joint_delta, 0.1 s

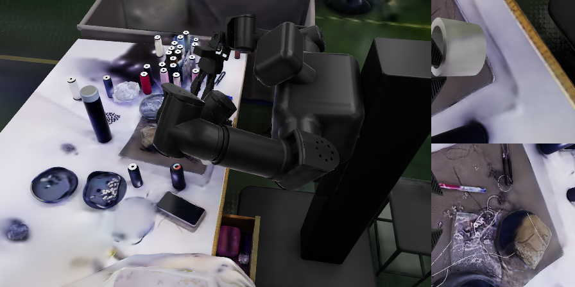R joints 22 -51 -25 -144 -12 67 67, 350 -283 347, 28 48 -83, 84 -55 -3, 37. L joints -125 14 -131 -134 -22 4 -45, 296 -26 333, 30 -25 -92, 56 83 -5, 11. Camera 114 755 1325, 10 -64 -76, -99 -16 0

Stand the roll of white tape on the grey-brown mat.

R500500500500500500500499 L529490495530398484533489
